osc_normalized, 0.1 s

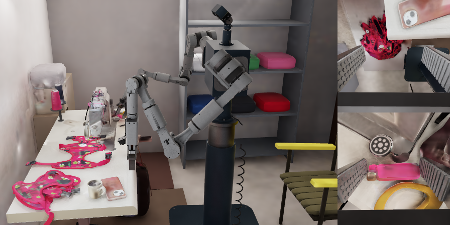R 574 -520 18, 44 32 -84, 59 -81 0, 74. L 430 437 178, 3 -1 -100, 1 -100 1, 81. Base. Camera 334 1684 846, -3 -94 -34, -100 4 0

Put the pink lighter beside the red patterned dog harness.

[-0.001, 0.004, 0.032, 0.000, 0.000, 0.000, -0.73, 0.000, 0.000, 0.000, 0.000, 0.000, 0.000, -1.00, 0.000, 0.000, 0.000]
